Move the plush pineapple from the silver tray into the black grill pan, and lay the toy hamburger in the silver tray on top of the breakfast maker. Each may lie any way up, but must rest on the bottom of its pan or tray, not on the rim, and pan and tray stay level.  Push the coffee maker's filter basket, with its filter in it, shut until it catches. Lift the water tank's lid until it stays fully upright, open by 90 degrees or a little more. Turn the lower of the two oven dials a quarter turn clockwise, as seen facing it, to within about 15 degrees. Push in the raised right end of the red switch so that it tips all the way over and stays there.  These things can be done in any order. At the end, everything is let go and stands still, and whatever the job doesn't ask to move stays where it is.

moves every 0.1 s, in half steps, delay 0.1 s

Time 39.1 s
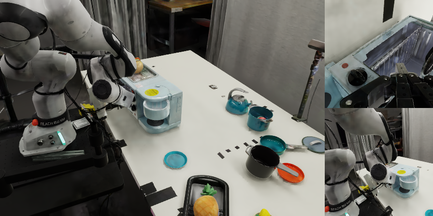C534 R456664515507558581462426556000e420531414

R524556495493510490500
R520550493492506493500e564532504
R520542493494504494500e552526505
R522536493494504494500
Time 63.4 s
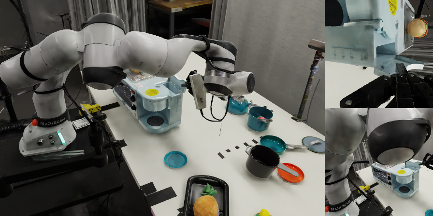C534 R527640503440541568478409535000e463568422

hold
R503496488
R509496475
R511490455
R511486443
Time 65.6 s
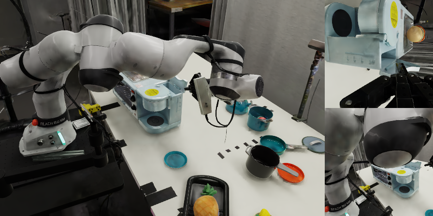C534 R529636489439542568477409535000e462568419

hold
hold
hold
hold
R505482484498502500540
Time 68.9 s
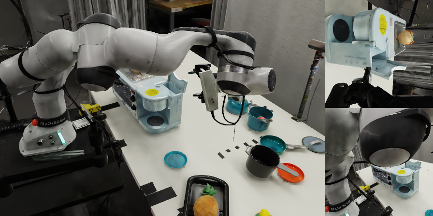C534 R532623476440542568478409536088e461567418

hold
hold
hold
hold
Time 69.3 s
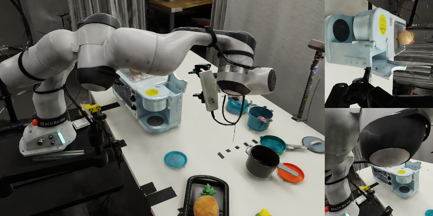C534 R532623476440542568478409536088e461567418

hold
hold
hold
hold
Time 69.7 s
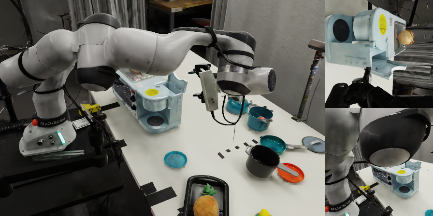C534 R532623476440542568478409536088e461567418

done
